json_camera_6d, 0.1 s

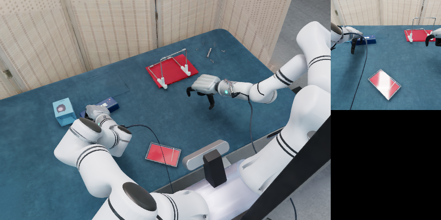R 145 -37 1090, -21 77 61, -78 -50 38, 98, tips -23 72 133, -35 158 136, -34 87 88, -48 86 75, -63 84 62. L -269 74 1092, 2 67 74, -31 -70 64, 99, tips 13 75 133, 27 165 136, 35 91 91, 42 91 65, 60 93 55. Camera 940, 1 -60 -80
{"right": {"position": [0.145, -0.037, 1.090], "rotation": [-0.595, 0.394, -0.701, -0.777, -0.505, 0.376], "gripper": 0.098, "thumb": [-0.023, 0.072, 0.133], "index": [-0.035, 0.158, 0.136], "middle": [-0.034, 0.087, 0.088], "ring": [-0.048, 0.086, 0.075], "little": [-0.063, 0.084, 0.062]}, "left": {"position": [-0.269, 0.074, 1.092], "rotation": [-0.951, 0.244, -0.191, -0.309, -0.701, 0.643], "gripper": 0.099, "thumb": [0.013, 0.075, 0.133], "index": [0.027, 0.165, 0.136], "middle": [0.035, 0.091, 0.091], "ring": [0.042, 0.091, 0.065], "little": [0.060, 0.093, 0.055]}}

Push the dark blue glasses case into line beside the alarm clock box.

{"right": {"position": [0.149, -0.042, 1.093], "rotation": [-0.607, 0.394, -0.691, -0.769, -0.510, 0.385], "gripper": 0.104, "thumb": [-0.023, 0.072, 0.133], "index": [-0.035, 0.157, 0.136], "middle": [-0.034, 0.087, 0.088], "ring": [-0.048, 0.086, 0.075], "little": [-0.063, 0.084, 0.062]}, "left": {"position": [-0.270, 0.072, 1.093], "rotation": [-0.951, 0.245, -0.190, -0.309, -0.701, 0.643], "gripper": 0.104, "thumb": [0.013, 0.075, 0.133], "index": [0.027, 0.164, 0.136], "middle": [0.035, 0.091, 0.091], "ring": [0.042, 0.091, 0.065], "little": [0.060, 0.093, 0.055]}}
